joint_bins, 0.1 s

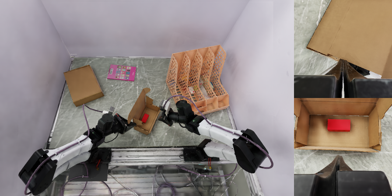R joints 38 64 22 7 -25 -15, 196 -74 76, 34 79 -52, 92 -40 -1, 0. L joints -40 46 5 14 10 -84, 163 80 85, 56 -70 -44, 27 -35 90, 0. Camera -183 45 949, 51 -5 -86, -2 -100 4

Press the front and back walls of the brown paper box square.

128 128 128 128 128 128 0 149 147 137 122 155 154 0
